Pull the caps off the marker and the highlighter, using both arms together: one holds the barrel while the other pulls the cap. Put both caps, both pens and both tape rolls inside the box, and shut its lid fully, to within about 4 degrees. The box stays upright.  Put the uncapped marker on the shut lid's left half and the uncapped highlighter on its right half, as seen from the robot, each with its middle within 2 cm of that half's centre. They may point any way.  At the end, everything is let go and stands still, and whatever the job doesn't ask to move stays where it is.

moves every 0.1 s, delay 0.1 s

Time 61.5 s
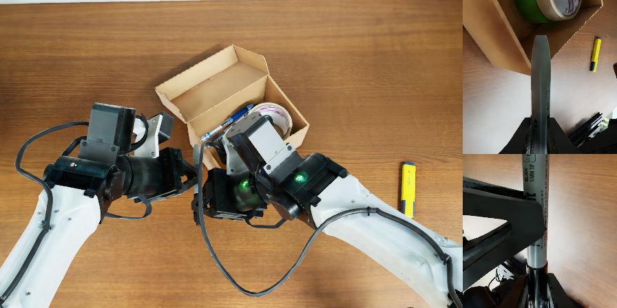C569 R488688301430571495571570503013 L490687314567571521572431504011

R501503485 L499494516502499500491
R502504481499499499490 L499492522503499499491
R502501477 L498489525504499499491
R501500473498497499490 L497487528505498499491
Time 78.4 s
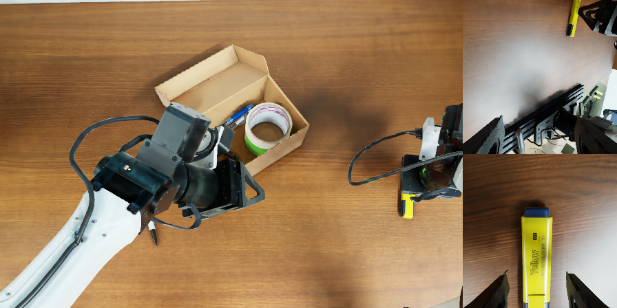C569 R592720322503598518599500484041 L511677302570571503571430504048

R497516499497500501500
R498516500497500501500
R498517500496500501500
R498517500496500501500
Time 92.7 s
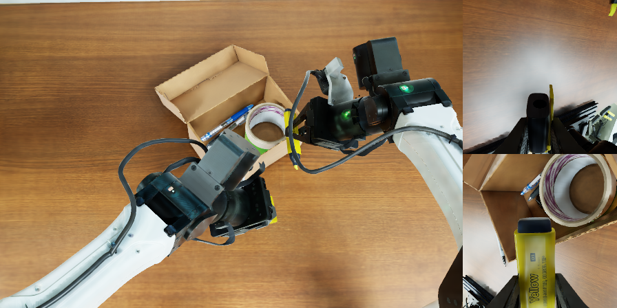C569 R528685332437576513577564503023 L519685298559581509579441515015

R524504515508489483490 L482500551498479518490
R521504515508489483490 L481501550498478518490
R520505515508489484490 L480501550498478518490
R519505515507489484490 L479502550498478518490
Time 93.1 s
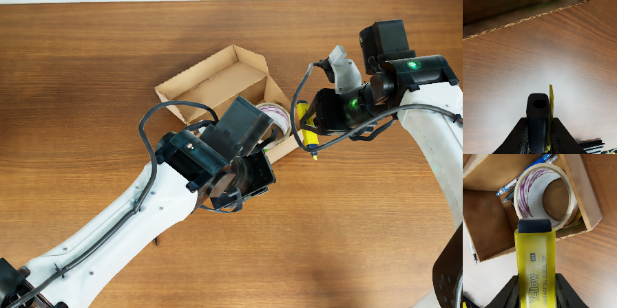C569 R536685337449585511585549516023 L514685312537592515585460535015

R519505515506489484490 L478502550498478518490
R519505515506488484490 L478503549499478518490
R519504515506488483490 L478502549499478519490
R519504515506488483490 L477505548498478519490
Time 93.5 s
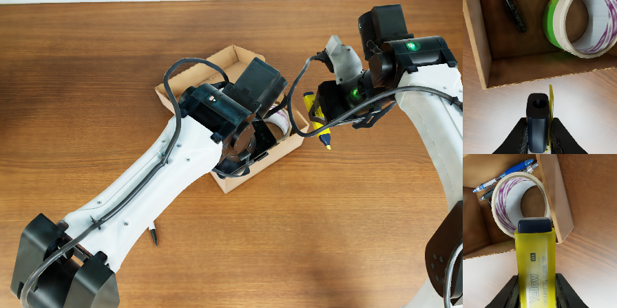C569 R540686342459591511589536529023 L510685325516597516582478552015

R518504515506489483490 L476507549498478519490
R517504514506489484490 L476520542497481518490
R516504512505489484490 L477531537497484516490
R512504508503491487490 L481530525497488512490
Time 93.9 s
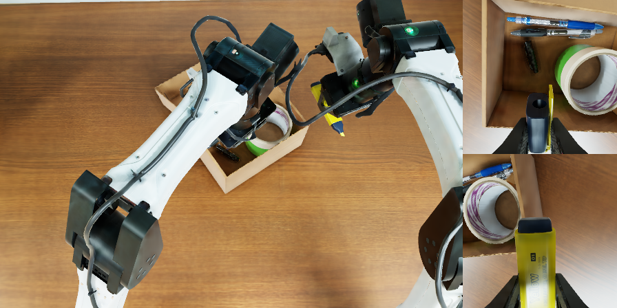C569 R545686347471595513589521541023 L505688337495599513574495567015

R511504507503492489490 L482534514496492510490
R509503507503493489490 L483537506494495508490
R509503507503493489490 L482541501493497508490
R507503505502494491490 L483541500492497507490
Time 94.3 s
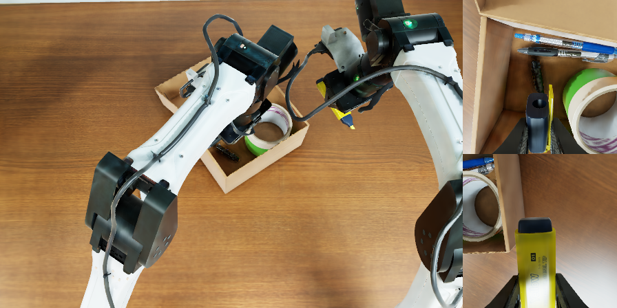C569 R549686350479597514587512548023 L502696340487599509570503572015

R506505503501494491490 L484540500492498507490
R505506502500495492490 L486535502494498506490
R505507501500495492490 L486533502495498505490
R504507501500496493490 L486531501495498505490
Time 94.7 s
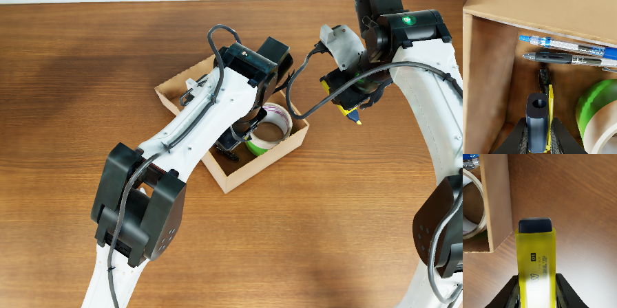C569 R551687351485598515585505553023 L501705339483599504569509572015

R504505500499496493490 L486527501495499505490
R503505499499497494490 L487523502495499505490
R501504500500498496490 L489522502495499505490
R500503499500499497490 L490521503496499504490
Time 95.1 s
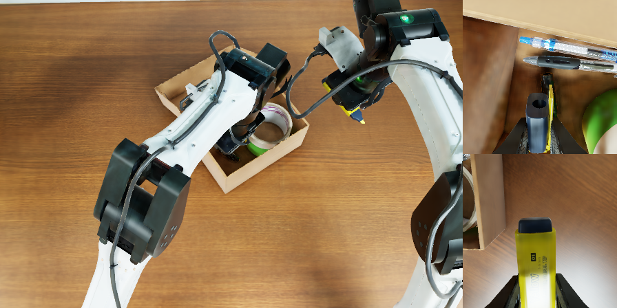C569 R552688352488598514583502555023 L500710339482598502568511572015

R499503498 L491520504497499504490
R499503498 L492519505498500503490
R499503498 L492519505497500503490
R498503498 L491518503497500504490
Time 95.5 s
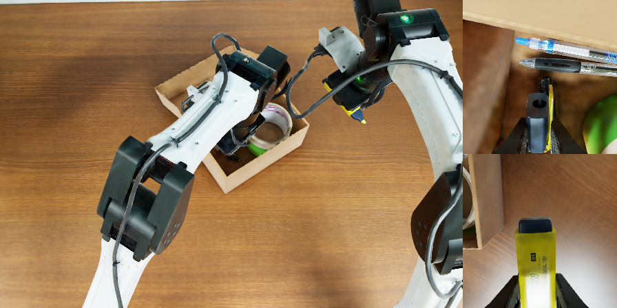C569 R553688352489598514583501556023 L500712340482598501568512572015

R497503498 L490516502496500504490
R497502498 L491513502497500504490
R499502498 L491512503497500503490
R500502498 L491512503498500503490
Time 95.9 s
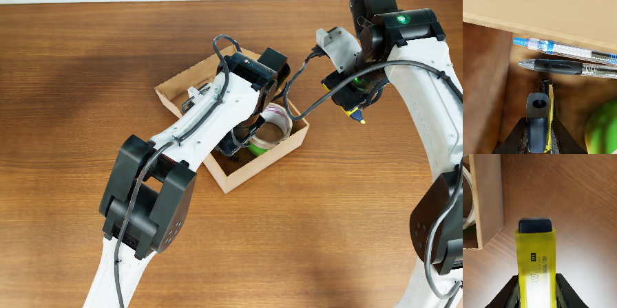C569 R552688352490598514583500556023 L500714340481598500568513572015

R500502498 L493509504
R500502498 L495503503
R500502498 L498500502
R500502498 L500499502
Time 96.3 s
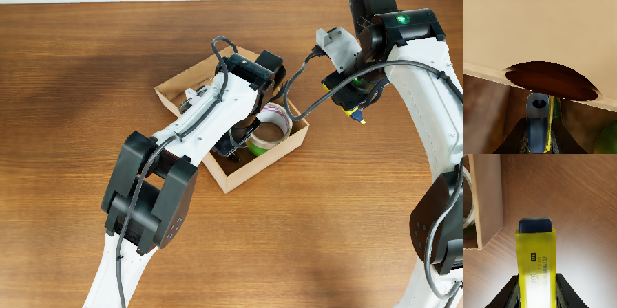C569 R552688352490598514583500556023 L498717340478598498568516572015

R500502498 L501499502
R500502498 L501499502
R500502499
hold
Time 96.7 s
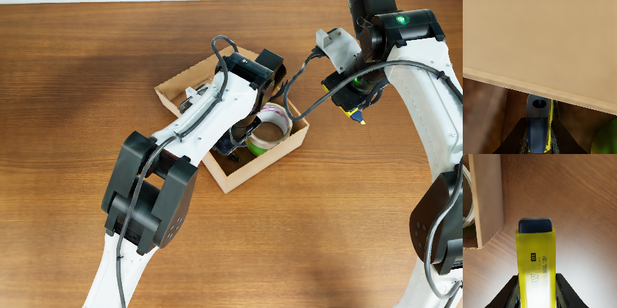C569 R552689351490599514583500556023 L498716341479598499568516571015

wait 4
L501497500500499500514
L501495501500499499509
L505480501503500498506
L508467500504500497500
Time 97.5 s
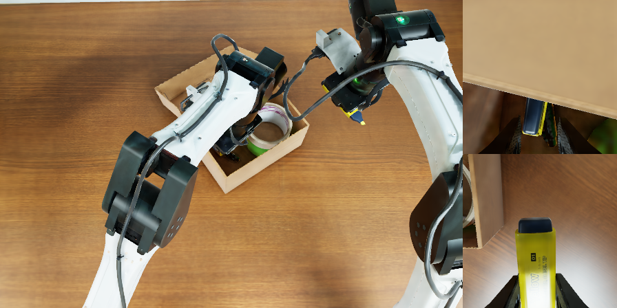C569 R552689351490599514583500556023 L499716341479598500568515572025

L511446498507501496500
L515427498510501494500
L501429495514501489500
L490437492517502485500
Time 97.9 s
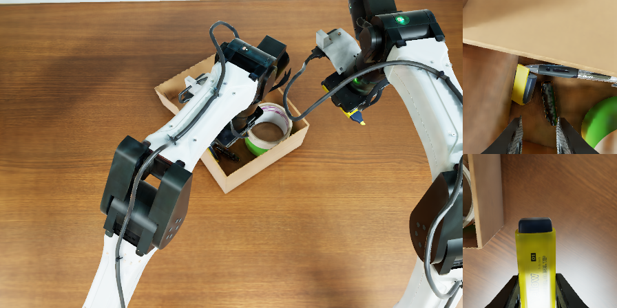C569 R552689351490599514583500556023 L499705342481598502568512572024

L477457485516504483500
L470476482513506482500
L469491479511509482500
L472496476510512481500
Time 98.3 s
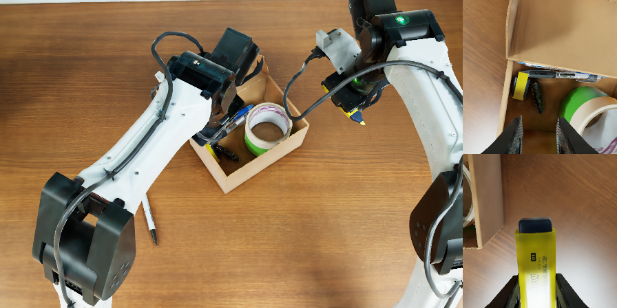C569 R552689351490599514583500556023 L492693342498597525569483571024

L475496476511513480500
L478496477512514479500
L481499479512515479500
L484503480512515479500
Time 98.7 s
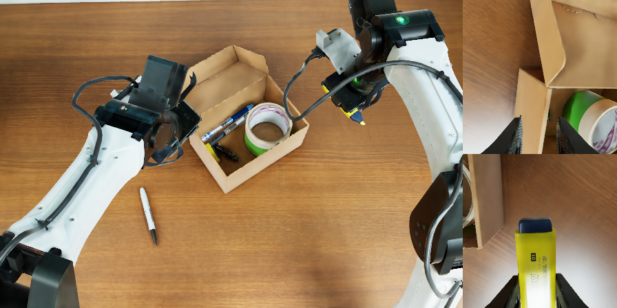C569 R552689351490599514583500556023 L479693339518590541567459562024

L488511484513515478500
L491516487514515477500
L498524492512514479500
L505529495509513481500
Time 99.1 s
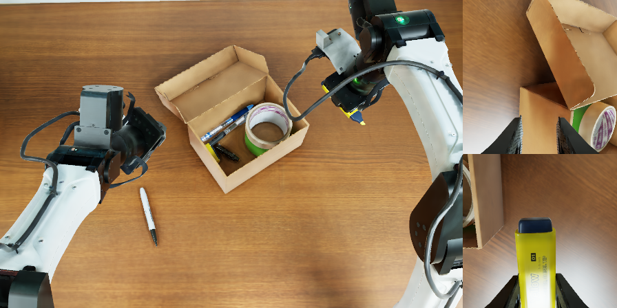C569 R552689351490599514583500556023 L470698340537575555560436548024

L510534498506512482500
L512529491501510487500
L511524490500508489500
L511517495503507490500
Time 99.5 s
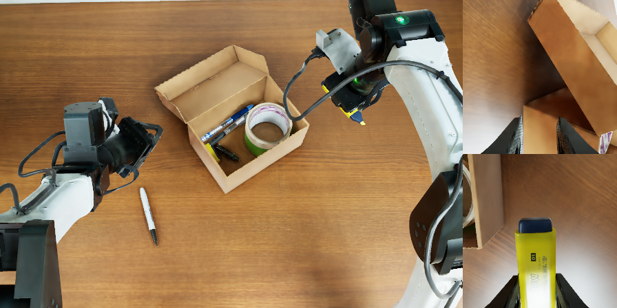C569 R552689351490599514583500556023 L468707343549564559553424538024

L508520496502506490500
L508522492499505491500
L508517491499505491500
L509511492500505492500
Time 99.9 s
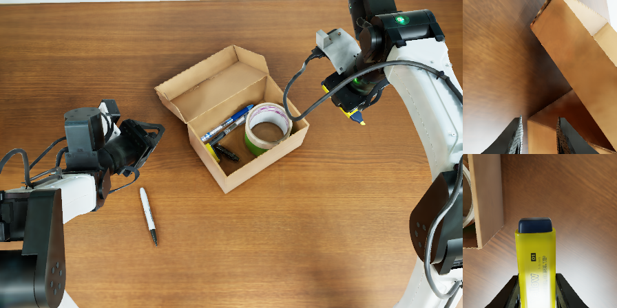C569 R552689351490599514583500556023 L468713346554558561549419532024

L509508493499504492500
L510507493499504493500
L509506494500504493500
L509505495501504493500
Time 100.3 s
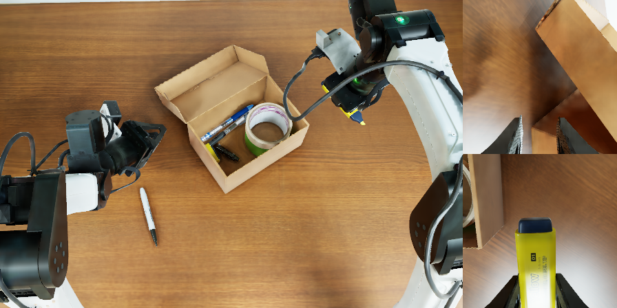C569 R552689351490599514583500556023 L469716347556555562547417531024

L508504494500504494500
L508502492499504494500
L507499492499504495500
L507497492499504496500
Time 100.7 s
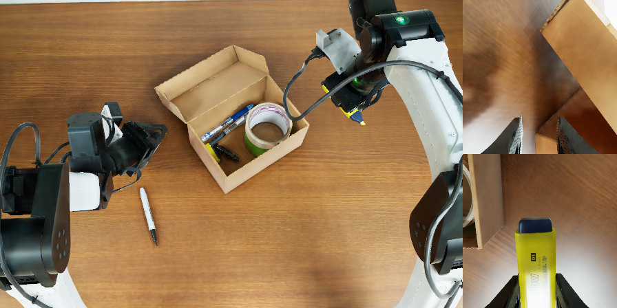C569 R552689351490599514583500556023 L469718348558552562545416529024

L507497492499504496500
L507497493499504496500
L507497493499504496500
L506498493499503497500
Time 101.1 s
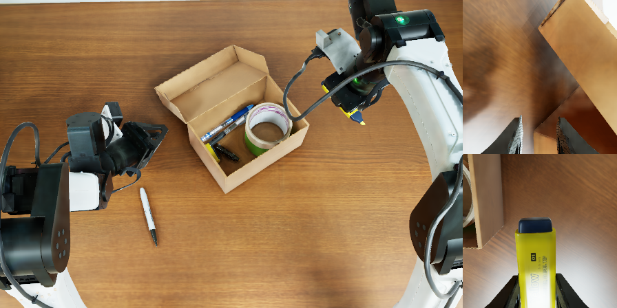C569 R552689351490599514583500556023 L470718348560552562544415528024

L504499494
L503500495
L501500496
L501500498
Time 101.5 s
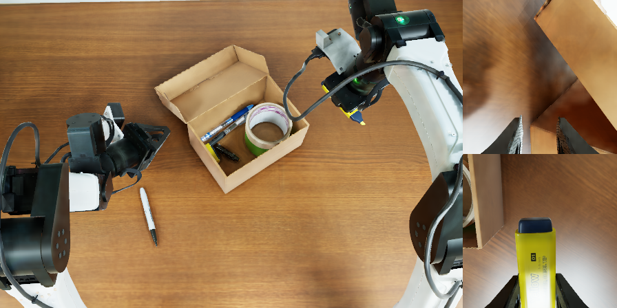C569 R552689351490599514583500556023 L471717347562551560543414528024

hold
L500498500
L500498500
L500498501
L500497501
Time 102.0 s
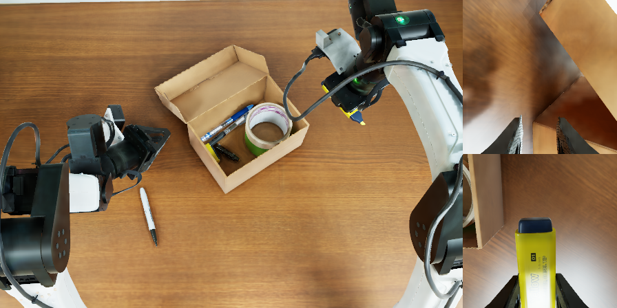C569 R552689351490599514583500556023 L471718346562551559543414529024

L500497501
L500497501
L500498501
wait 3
L508500509502500500477
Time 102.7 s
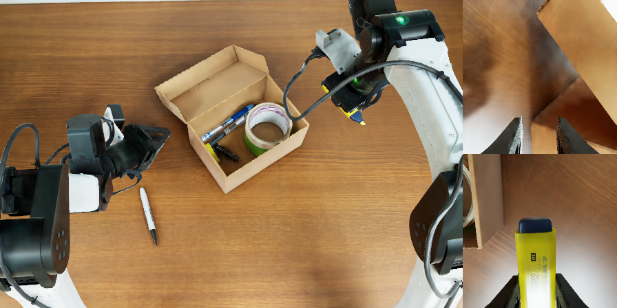C569 R552689351490599514583500556023 L471717346562551560543414529024

L515501517503501500477
L519504521503500500494
L521510522
L519512520
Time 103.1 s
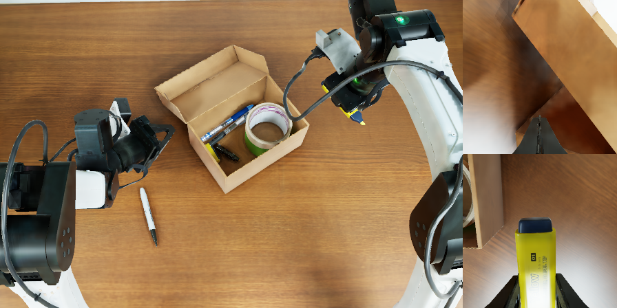C569 R552689351490599514583500556023 L475716350563548561543413525000

L519511520
L511504524500497500500
L504500527502495500500
L492494528503494499500
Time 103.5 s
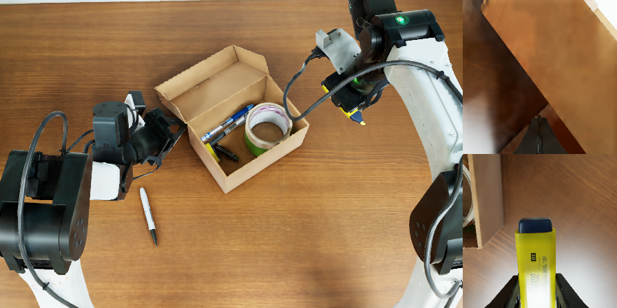C569 R552689351490599514583500556023 L480717354564548561542413525000

L485490527504493498500
L485483523504494497500
L485477520504495496500
L488466517504497495500
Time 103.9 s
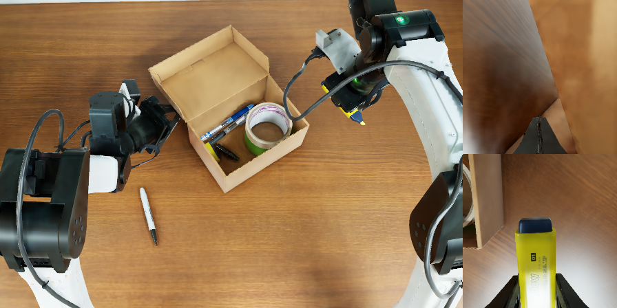C569 R552689351490599514583500556023 L479713359562545565540411524000

L490454516506499494500
L493442514507500494500
L496438512507501495500
L503437504506502496500
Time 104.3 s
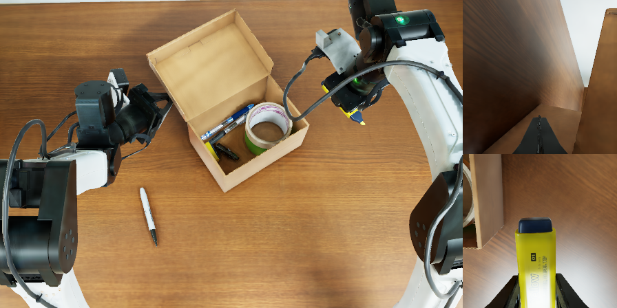C569 R552689351490599514583500556023 L475703362561542567534410525000

L509437499506502497500
L516444488505502499500
L521452481503502500500
L526467473500502502500
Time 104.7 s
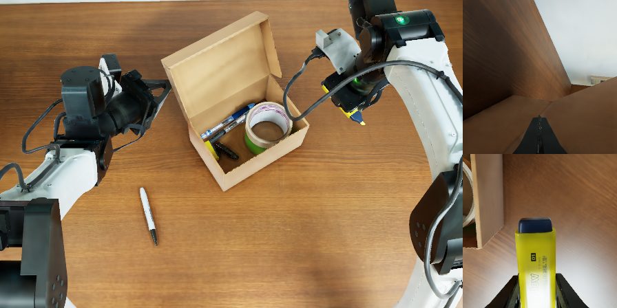C569 R552689351490599514583500556023 L477686359563539567533408523000

L525483468497501504500
L516497476496499504500
L516502478495498507500
L518505475494497509500
